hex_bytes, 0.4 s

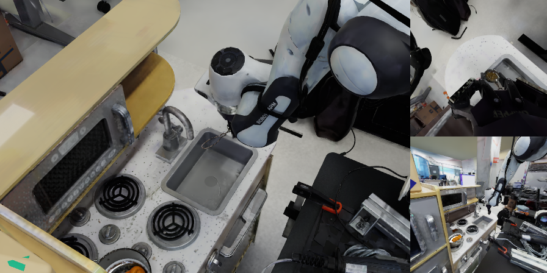R 79 899 771, 11 94 31, 20 29 -94, 40. Camera 983, 0 78 63, 100 0 0

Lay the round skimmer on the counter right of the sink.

90D63B8FA8698E369FFFD
